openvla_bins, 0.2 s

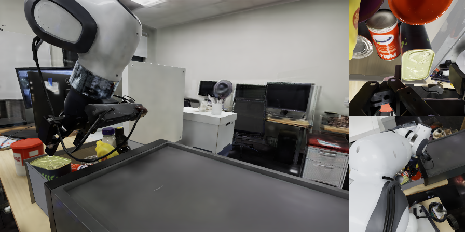R -268 77 413, -53 80 29, -35 10 -93, 65. Camera 350, 4 -98 -21

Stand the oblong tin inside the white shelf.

129 128 128 128 128 127 190
